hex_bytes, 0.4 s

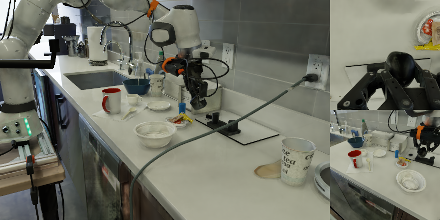R 125 320 1029, 19 98 10, -41 -2 91, 45. Camera 451, 0 33 95, 100 0 0

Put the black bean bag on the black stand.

46F8AA9728E9800C7AF0D
